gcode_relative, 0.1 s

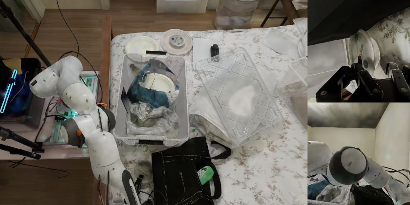R 368 -438 35, 27 79 -55, -18 -52 -83, 42. Camera 442 -548 1196, 1 45 -89, 100 -4 0

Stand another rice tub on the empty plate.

G91 G1 X0.0 Y0.0 Z0.0 A0.0 B0.2 C0.0 S41.9
